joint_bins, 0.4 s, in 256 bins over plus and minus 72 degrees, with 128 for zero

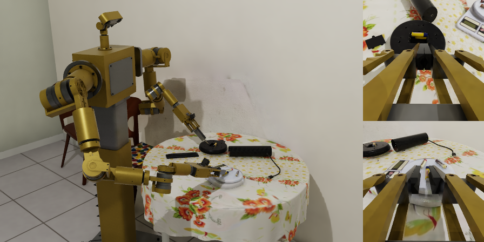R joints -69 55 65 -71 105 42 -77, 580 -106 64, 39 84 -37, 90 -43 -1, 16. L joints 83 93 -32 -122 38 103 -54, 393 229 75, 71 -11 -69, -7 -99 8, 1. Camera 929 -1620 875, -32 88 -34, 94 34 0

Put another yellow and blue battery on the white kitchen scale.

141 130 115 119 109 128 154 72 128 128 128 128 128 128 128 0
